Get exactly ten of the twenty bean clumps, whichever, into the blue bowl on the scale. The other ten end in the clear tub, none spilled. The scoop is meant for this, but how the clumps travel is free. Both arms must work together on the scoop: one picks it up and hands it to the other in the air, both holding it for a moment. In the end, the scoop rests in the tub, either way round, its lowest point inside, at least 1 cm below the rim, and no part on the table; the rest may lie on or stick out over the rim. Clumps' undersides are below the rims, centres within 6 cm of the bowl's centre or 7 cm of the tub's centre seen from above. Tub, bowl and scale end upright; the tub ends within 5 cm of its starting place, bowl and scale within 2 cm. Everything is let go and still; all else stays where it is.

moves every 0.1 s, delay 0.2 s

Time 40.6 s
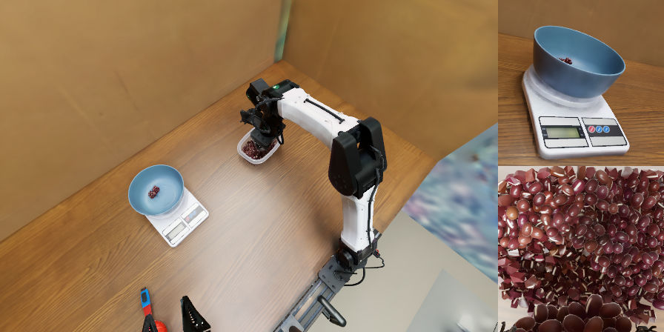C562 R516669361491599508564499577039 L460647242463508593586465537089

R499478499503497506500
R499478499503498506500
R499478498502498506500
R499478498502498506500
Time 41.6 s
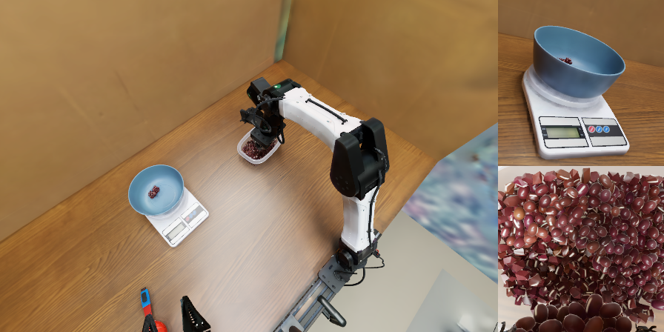C562 R516667361489599510562500578039 L460647242463508593586465537089

R500488499501499503500
R500488498501499503500
R500488498501499503500
R500488498501499503500
R500488498501499503500
R500488498501499503500
R501489499
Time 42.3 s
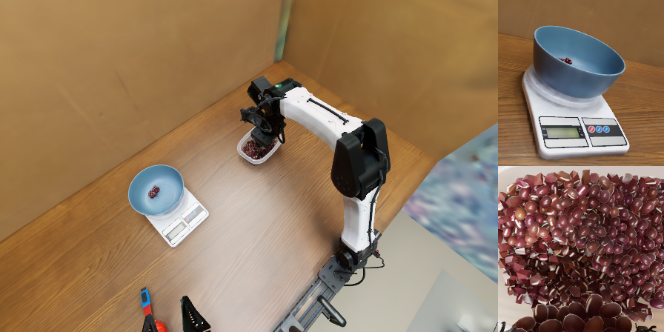C562 R516666361488599510562500578039 L460647242463508593586465537089

R501493499
R501498499
hold
hold
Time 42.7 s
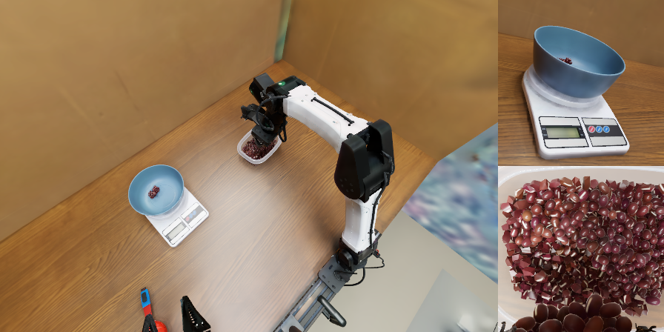C562 R516663361485598511562500579039 L460647242463508593586465537089

R488499491500499501500
R476497483501498503500
R465495477502498504500
R468495480502498504500
R467495480502499505500
R467496480502501505500
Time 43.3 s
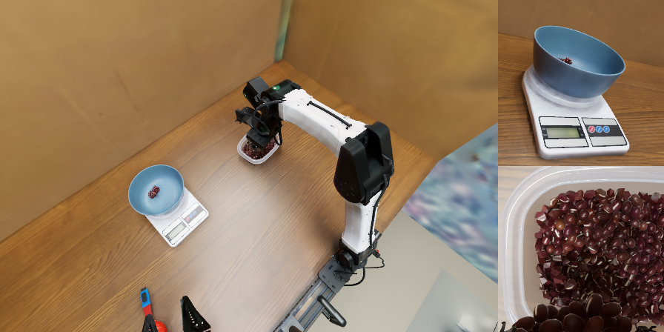C562 R510663357483598512559500581039 L460647242463508593586465537089

R461495476503500505500
R469496480502501504500
R470495481502501504500
R469495481503502504500
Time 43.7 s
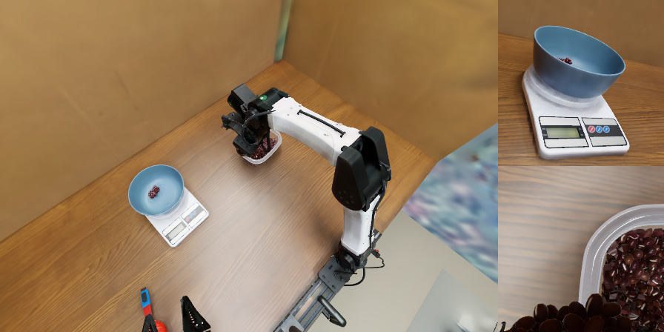C562 R499662350478597514556501583038 L460647242463508593586465537089

R463494477503501504500
R471495482503501503500
R470494485503501504500
R467493487505502505500
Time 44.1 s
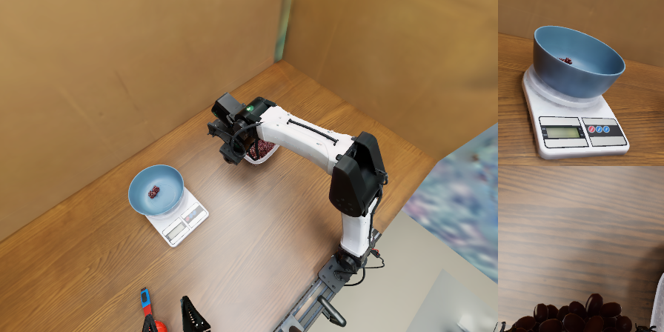C562 R488661342473595514553503585038 L460647242463508593586465537089

R460492482505501505500
R467493486504501504500
R465493488505502504500
R462495489505502504500
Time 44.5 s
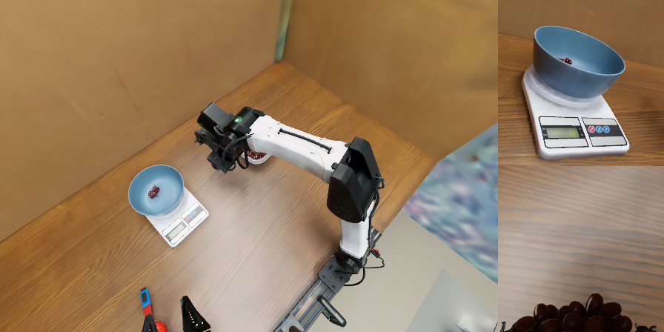C562 R480659337469594515552503586038 L460647242463508593586465537089

R455497484505501505500
R464502488504501503500
R466505488503502502500
R463503488504502503500
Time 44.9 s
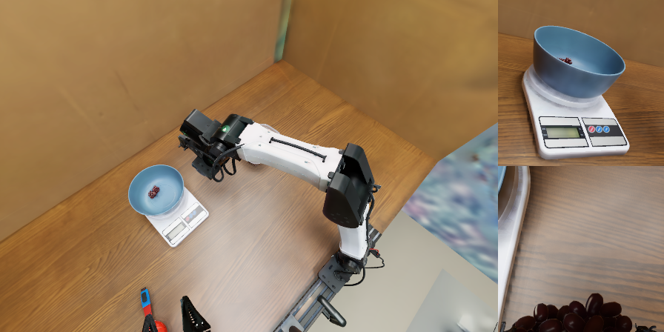C562 R468656330463591518549503587038 L460647242463508593586465537089

R455501484505502504500
R464503487504502503500
R464503487504502503500
R462503487504502503500
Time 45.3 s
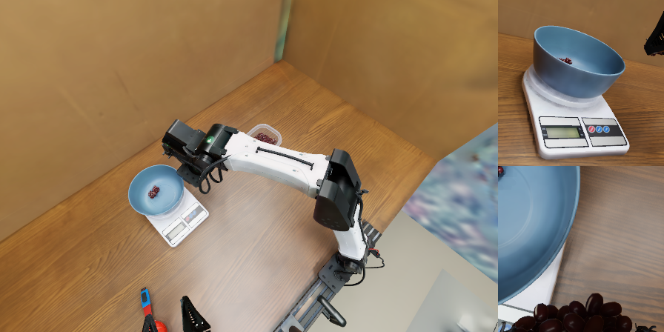C562 R458654324459589519547502588038 L460647242463508593586465537089

R455502483505501504500
R465505485503501503500
R468515487503502501500
R466523490503503500500
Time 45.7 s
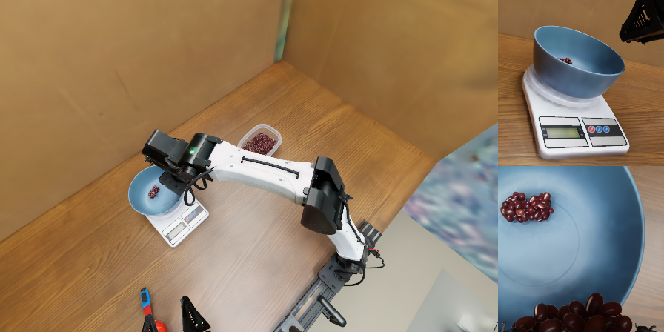C562 R449653320455587521545502589038 L460647242463508593586465537089

R466526491503502500500
R474535493501502498500
R481537499500503497500
R484536504500503497500
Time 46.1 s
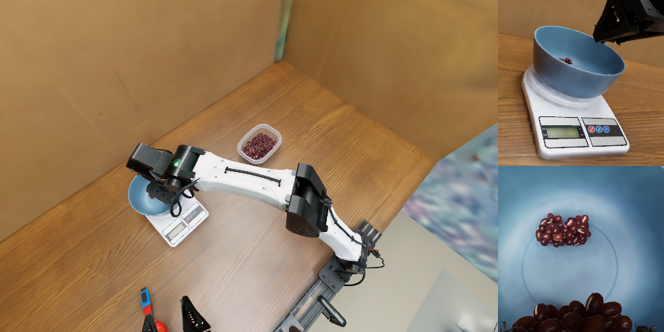C562 R440659316455587521544501590038 L460647242463508593586465537089

R486527503501503498500
R486524504501503499500
R485520504502503501500
R486520504502502501500
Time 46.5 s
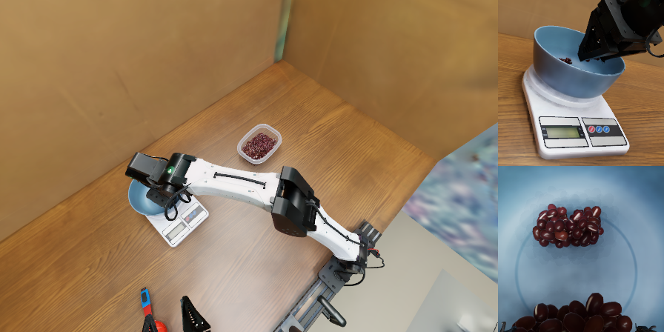C562 R439667316458589520544501590038 L460647242463508593586465537089

R489520504
R491521504501503499500
R490521504
R489520504
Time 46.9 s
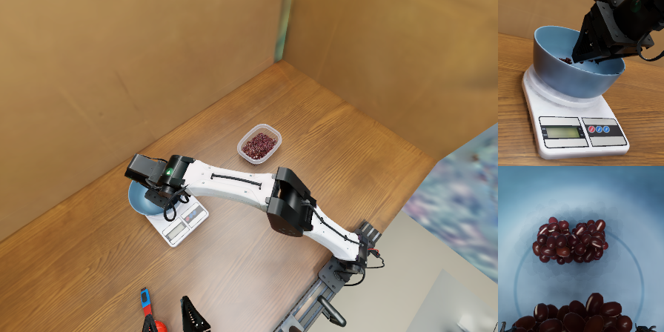C562 R437670317457588520545501590038 L460647242463508593586465537089

R488518505
R488517505
R489515504
R491513504
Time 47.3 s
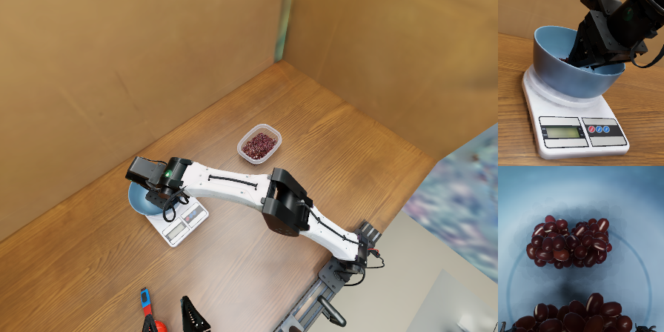C562 R436673317458589520545501589038 L460647242463508593586465537089

R491511504
R491510503
R492511503
R493512503
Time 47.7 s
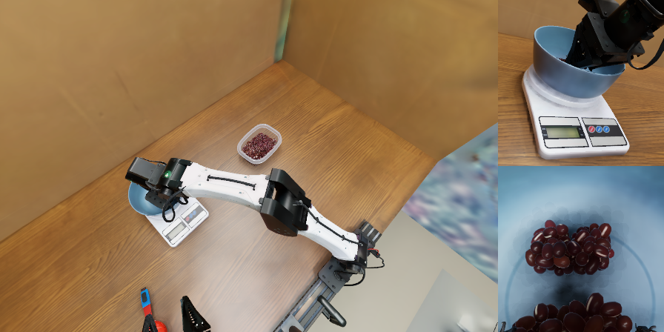C562 R435673317458588520545501589038 L460647242463508593586465537089

R493512503
R493512503
R493512502
R493512502
R493512503
R493512503
R493512503
R493512503
R493512503
R496511503
R497506502
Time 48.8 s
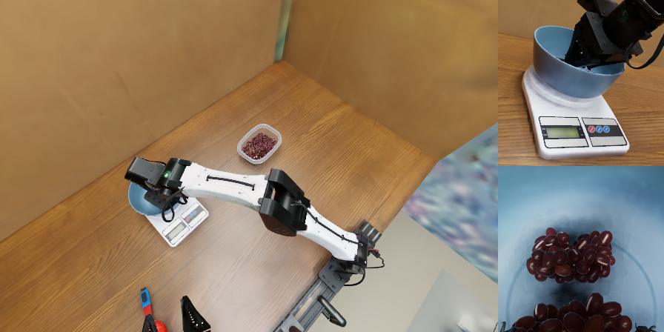C562 R434674318458588520545501589038 L460647242463508593586465537089

R497499501
R497497500
R497498500
R498499499
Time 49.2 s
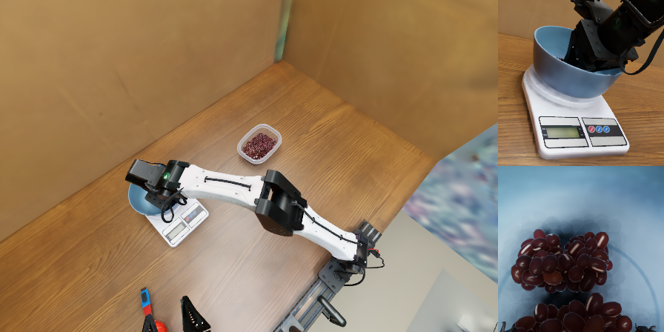C562 R434677318459589521547500588038 L460647242463508593586465537089

R498499499
R498499499
R498499499
R498499499
R498499499
R498499499501499500514
R498499499501499500511
R499500499500499500505
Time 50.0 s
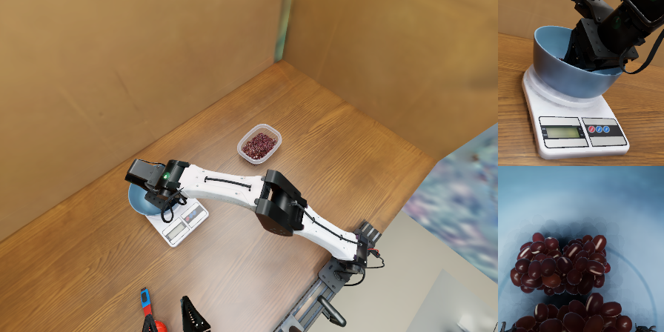C562 R434676319458588522547500588044 L460647242463508593586465537089

R500502498
R500503498
R500503498
R508481494501499500500
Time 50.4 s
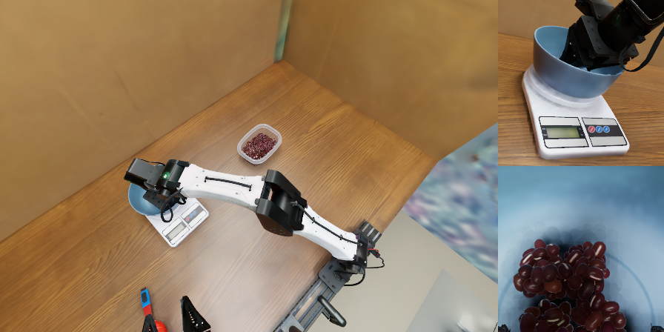C562 R433675319458588522547500588050 L460647242463508593586465537089

R516459490501499501500
R524441493502500503500
R528423497503500507500
R533436507502501506500
R541463516500501501500
R546491522498502495500
